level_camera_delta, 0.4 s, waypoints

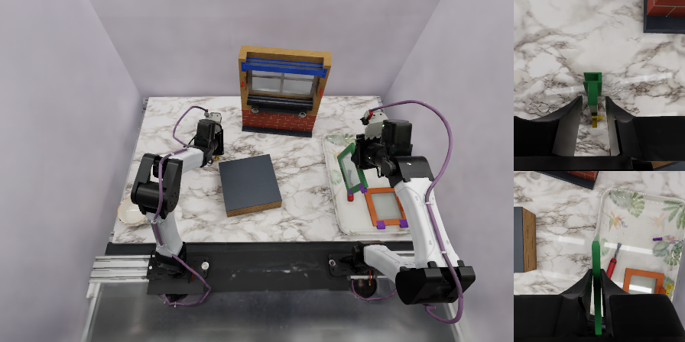R 318 713 460, -16 67 72, 98 0 22, 10. L -164 904 634, 8 64 77, 100 -2 -9, 34. Camera 949, 0 87 50, 100 0 0

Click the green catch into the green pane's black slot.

R499500500500501500490 L500513499496501501501
